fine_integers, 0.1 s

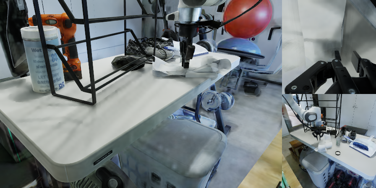R 522 -5 62, -3 0 -100, -79 62 2, 27. Camera 64 648 280, 68 -60 -42, -66 -75 1
52159,-549,6159,13584,-27995,-168,2658

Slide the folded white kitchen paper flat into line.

52557,-648,4779,13754,-28136,19,2688
